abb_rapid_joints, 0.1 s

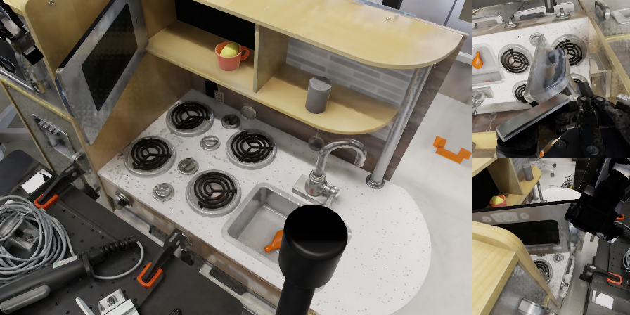R joints 31 -24 -3 -155 -19 141 50, 389 178 413, 24 -6 -97, 14 99 -2, 0. Camera 153 -405 812, 51 38 -77, 60 -80 0
MoveAbsJ [31.1,-23.7,-3.1,-155.0,-18.6,141.1,50.0], vmax, fine, tool0;
g_MoveTo 0.0;

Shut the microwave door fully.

MoveAbsJ [30.3,-22.6,-3.4,-155.9,-19.5,144.7,50.5], vmax, fine, tool0;
g_MoveTo 0.4;
